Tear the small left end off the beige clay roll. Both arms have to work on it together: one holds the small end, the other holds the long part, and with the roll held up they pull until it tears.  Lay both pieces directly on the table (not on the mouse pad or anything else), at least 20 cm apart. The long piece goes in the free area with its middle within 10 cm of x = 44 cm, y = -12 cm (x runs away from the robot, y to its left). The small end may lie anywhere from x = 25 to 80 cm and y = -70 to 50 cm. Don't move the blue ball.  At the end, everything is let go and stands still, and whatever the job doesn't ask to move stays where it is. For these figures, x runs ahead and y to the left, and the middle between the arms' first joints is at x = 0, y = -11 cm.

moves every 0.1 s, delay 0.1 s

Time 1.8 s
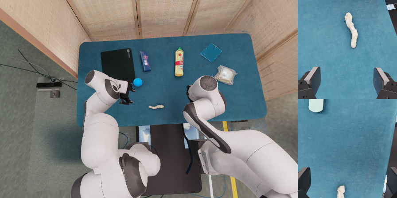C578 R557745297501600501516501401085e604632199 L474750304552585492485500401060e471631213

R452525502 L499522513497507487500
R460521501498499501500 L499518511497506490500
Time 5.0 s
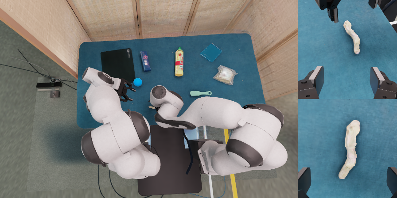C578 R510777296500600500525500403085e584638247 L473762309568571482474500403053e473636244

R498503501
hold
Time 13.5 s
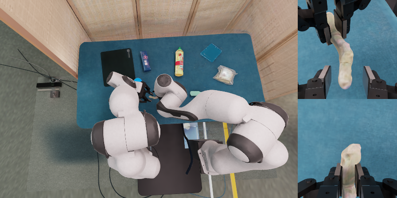C578 R516772310500600500524500403014e586638249 L502774309568571482475500403037e481637246

L499500502500500499463
L499500502500500500468
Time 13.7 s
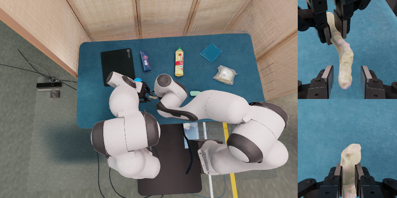C578 R516772310500600500524500403014e586638249 L502774309568571482475500403031e481637246

L499500502500500500469
L499499502500500500479
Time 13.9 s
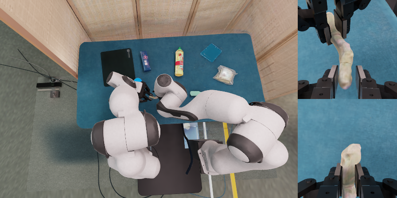C578 R516772310500600500524500403014e586638249 L502774309568571482475500403013e481637246

L499500501500500500487
L499500500500500500487
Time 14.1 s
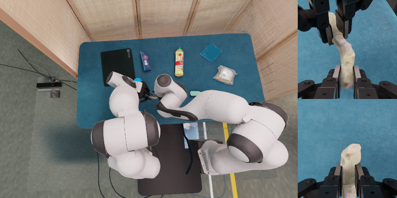C578 R516773310500600500524500403014e586638249 L502774309568571482475500403013e481637246

R502500500 L497500501500500500487
R504500500 L495500502
R508500499 L491500503
R512500498 L487500503
R519500496 L481500505
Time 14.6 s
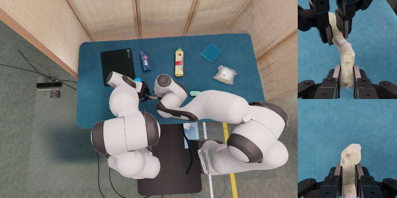C578 R516773310499600501524501403014e586638249 L502774309568571483475500403013e481637247

R527500493 L474499507
R536500502 L465500505500500503490
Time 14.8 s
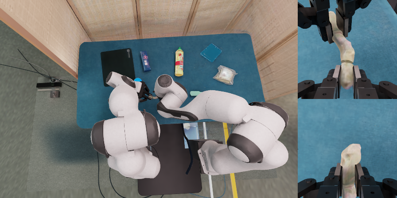C578 R518773309499600500523500403014e587638248 L500775310568571484476501403013e480638247

R538500514 L462501500500501506490
R540500526 L461503495501502509490
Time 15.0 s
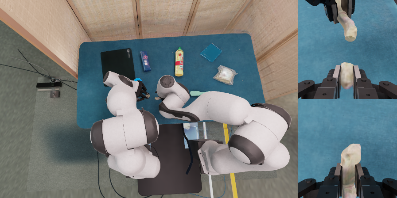C578 R523774310500600500523500403014e588637247 L494775311567573485477501403013e479638248

R541501533 L460504494501502511490
R535502530 L465504494502501510490
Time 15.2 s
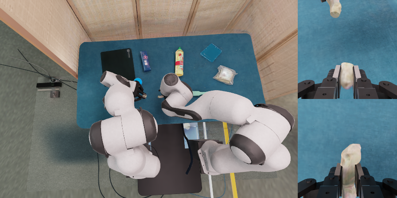C578 R528774314501600501522501402014e589637247 L488776311563576485476500403013e478638248

R533509528 L467508493502501511490
R530516527499497501490 L467512492502501512490
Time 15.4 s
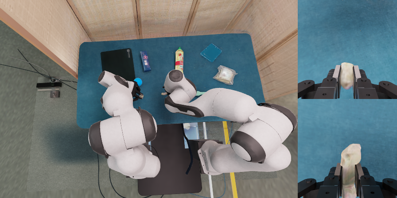C578 R534774319501600501522501402014e591637248 L483777311559579486476501403013e478638248

R524519524499497501490 L472513490502501511490
R520531521498497500490 L477521490502500511490
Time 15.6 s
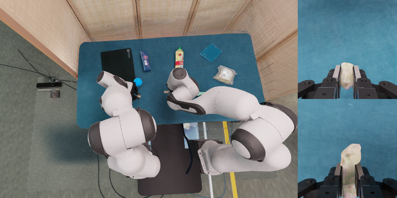C578 R538775322500600501521501402014e591637250 L479780311555583487476501403013e478638248

R516541519499496500490 L480528490502500512490
R511541517499496500490 L484528490501501511490
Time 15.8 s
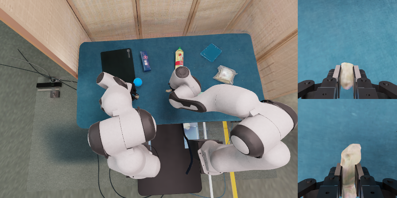C578 R541779324500600501522501402014e592639253 L475783311550586489477501403013e478638249

R506544514499497500490 L490531491501501510490
R502546512 L496533494501502509490
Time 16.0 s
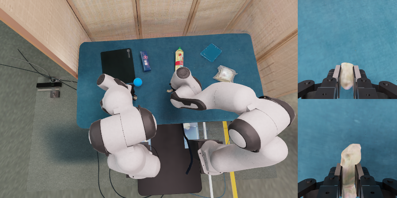C578 R543785324500600501523501403014e591641258 L473787310546588489476500403013e479639251

R499539511 L501528496501501506490
R497533509 L503523497501501504490
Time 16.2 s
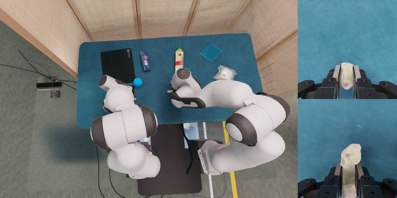C578 R544791325500600500523500403014e590644262 L472791309543590489476500403013e479641253

R496521509 L503514498
R496512509 L502507499
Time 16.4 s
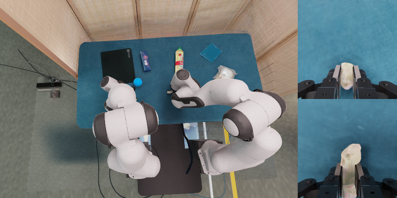C578 R543794325500600500524500403014e590646264 L472795308541590488475499403013e480642255

R497506509 L502502501
R498504509 L502500501
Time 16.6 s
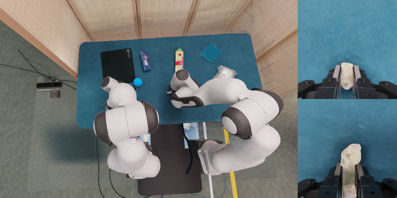C578 R543795325500600500524500403014e589646265 L472795308541590488475499403013e480642256

R499504508500499500529 L502500501501499500525
R500504508500499499529 L502500501501499500525
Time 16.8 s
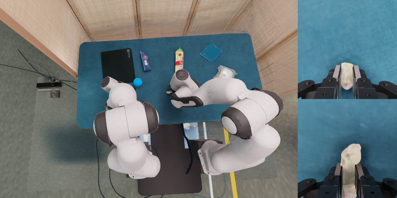C578 R543795325500600500524500403015e589646265 L472795308541590488475499403013e480642256

R500505507500499499528 L502500501501499500524
R500504504500499499518 L502500501501500501515
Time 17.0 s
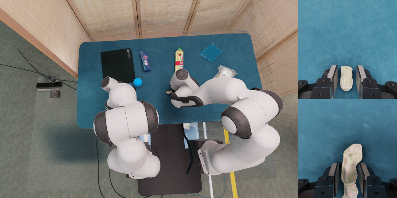C578 R543795327500600500524501403033e589647266 L472795309541590489475500403032e480642256

R500504501499500500509 L502500500500500501506
L502500499
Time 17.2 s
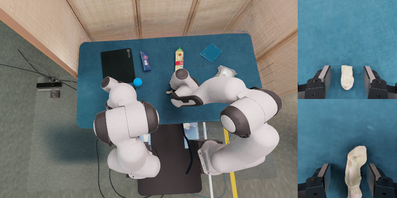C578 R543796327500600500525500403043e589648267 L472795309541591490475500403037e480642256

L501500498
hold
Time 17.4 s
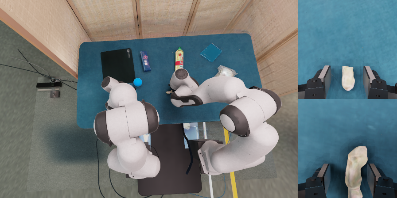C578 R542797327500600500524500403043e589648267 L473795309541591489475500403037e480642256

R500497499
R500497499
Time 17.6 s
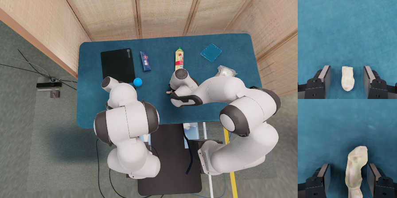C578 R542797327500600500524500403043e589648267 L473795309541591489475500403037e481642256

R501498499
R501498499
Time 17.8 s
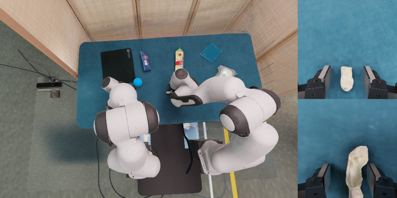C578 R542797327500600500524500403043e589648267 L473795309541591489475500403037e481642256

R501488499 L498489501
R501477499 L495480502
R501459499500500500513 L490462503500500500515
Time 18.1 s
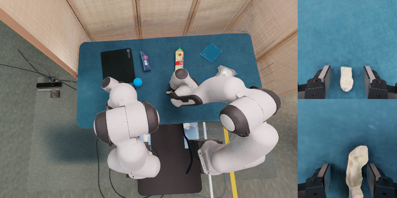C578 R542796327500600500523500403043e589647267 L473795309541591489475500403037e480642255

R502443499500499500513 L486447503500500499515
R503435498501498500528 L485437501500500498532
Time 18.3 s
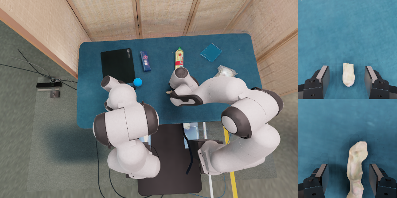C578 R541790328500600499522499403055e590645263 L471790310539591489475500403050e479640252

R505432497501498499519 L485433500500500498523
R507441495501497499529 L488441497499500498533
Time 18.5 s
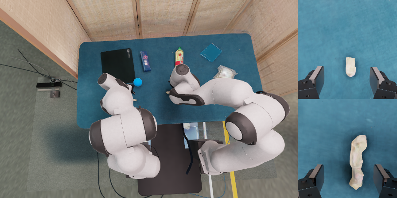C578 R541781329499600500522500403065e592641258 L468782312539591490475500403060e477637245

R508452493500497499519 L491450495499500498525
R508471492500498500510 L494467493498500498516
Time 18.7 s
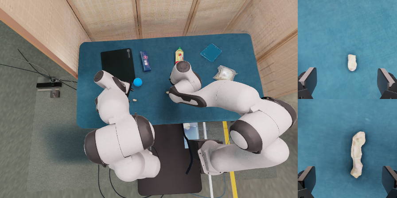C578 R541772329500600500523500403084e592638252 L467774312540591491475502403078e476635239

R508485492 L495480492498500499507
R507496493 L496490491497500499500
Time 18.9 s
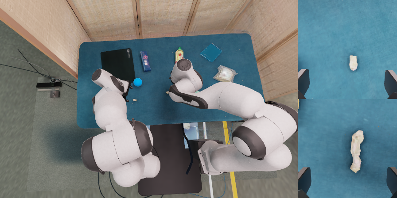C578 R541768329500600501523501403085e593637249 L467770313540591492475502403085e475634236

R507501492 L496495491497500499500
R506501493 L496496491497500499500
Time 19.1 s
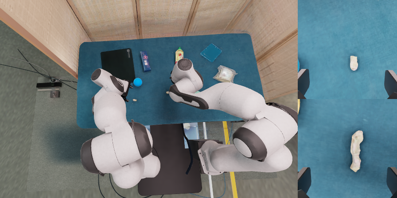C578 R541768329500600501522500403085e593637249 L467770313541591492476502403085e475633235

R505500494 L495495491497500499500
R505499495 L495495493
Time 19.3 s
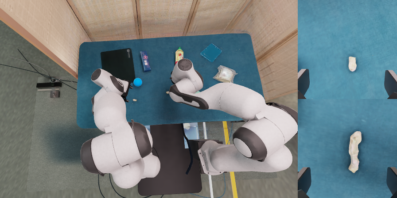C578 R542769328500600500523500403085e593636249 L467770312541591490475501403085e475633235

R503498497 L496495496
R502497498 L498496499
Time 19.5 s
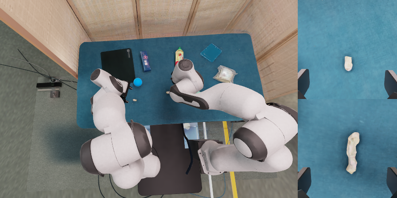C578 R542769327500600499524499403085e593636248 L466770310541591489476500403085e474633235

R500498499 L500497500
hold
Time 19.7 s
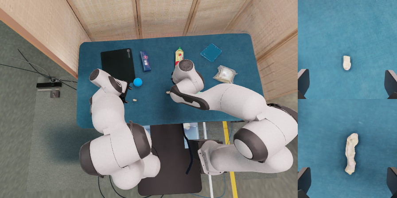C578 R543768327500600500524500403085e594636247 L465769310541590490476500403085e474633234

hold
hold
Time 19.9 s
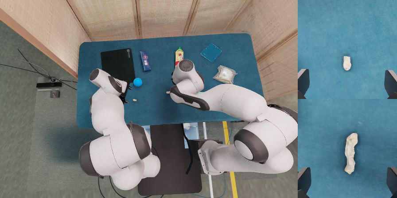C578 R543768327500600500524500403085e594636247 L466769310541590490476500403085e474633234

R499501502
R499501502
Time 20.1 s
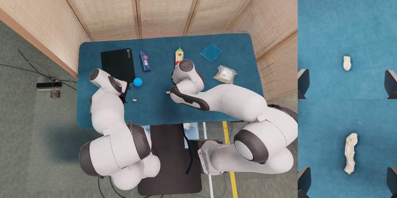C578 R543768327500600500524500403085e594636247 L466769310541590490476500403085e474633234

R499501502
R499501502
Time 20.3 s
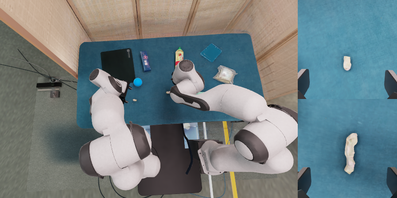C578 R543768327500600500524500403085e594636247 L466769310541590490476500403085e474633234

R499501502
R499501502
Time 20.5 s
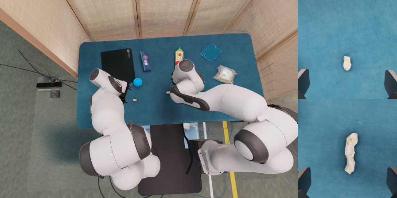C578 R543768327500600500524500403085e594636247 L466769310541590490476500403085e474633234

R500501501
hold
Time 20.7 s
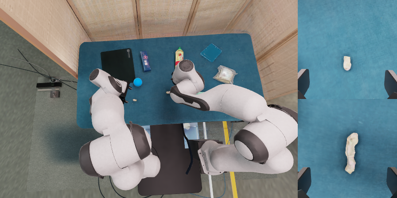C578 R543768327500600500524500403085e594636247 L466769310541590490476500403085e474633234

hold
hold
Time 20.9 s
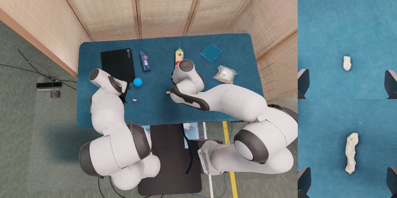C578 R543768327500600500524500403085e594636247 L466769310541590490476500403085e474633234

hold
hold
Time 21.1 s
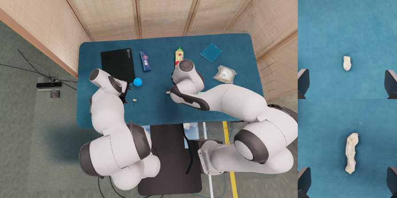C578 R543768327500600500524500403085e594636247 L466769310541590490476500403085e474633234

done
